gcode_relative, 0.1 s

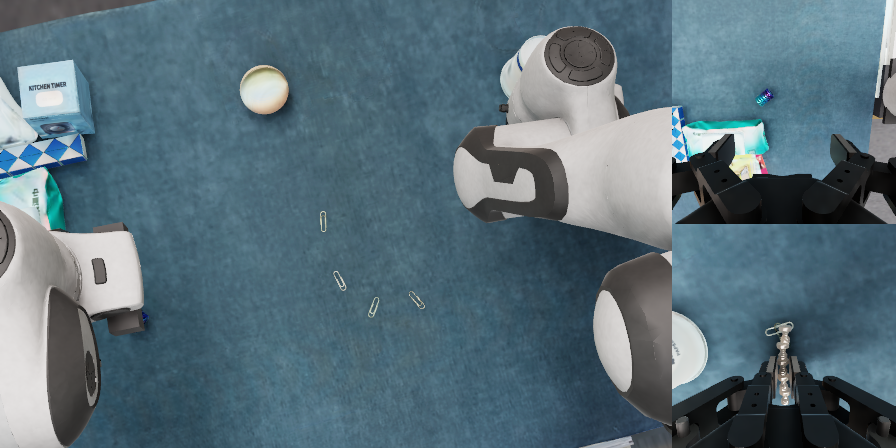R 465 -288 26, 0 -1 -100, -96 28 0, 11. L 332 247 301, -1 2 -100, -100 3 1, 85. Camera 156 35 1248, 22 -5 -97, -23 -97 0

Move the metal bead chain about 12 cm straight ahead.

T1 G91 G1 X-1.4 Y-0.9 Z0.3 A0.4 B0.0 C0.1 S0.0
